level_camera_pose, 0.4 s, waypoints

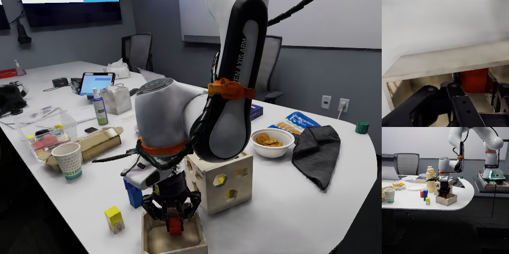R -74 453 427, 0 100 0, 100 0 0, 29. Camera 481, -3 42 91, 100 8 0
R482613357500600500600500500029

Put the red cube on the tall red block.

R484605357500600501600500500000
